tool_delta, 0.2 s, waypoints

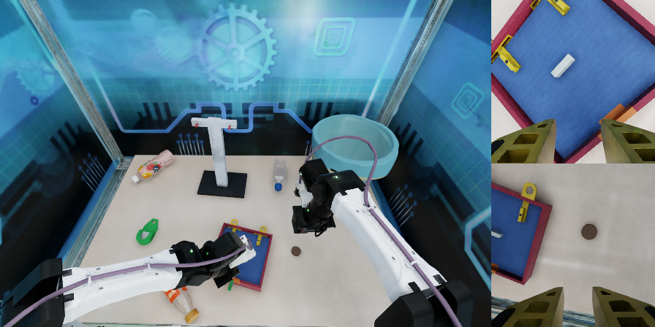R 158 617 330, -12 98 13, 99 10 11, 19. L -59 715 275, 24 88 40, 50 24 -83, 33. Camera 807, -1 72 69, 100 1 0

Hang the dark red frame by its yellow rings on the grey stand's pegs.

R519497491501512492501 L519493516474483543495
